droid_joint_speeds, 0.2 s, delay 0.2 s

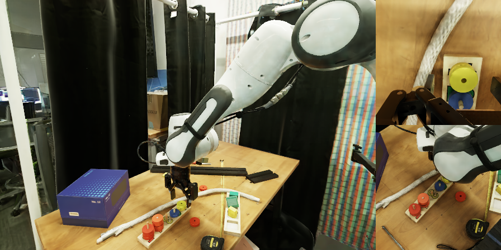R joints 8 26 0 -117 2 145 -94, 598 85 38, 0 0 -100, -99 -17 0, 70. Camera 125 470 495, 72 -65 -24, -68 -74 -2

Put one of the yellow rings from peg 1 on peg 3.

[0.00, 0.00, 0.00, 0.00, 0.00, 0.00, 0.00, 0.20]
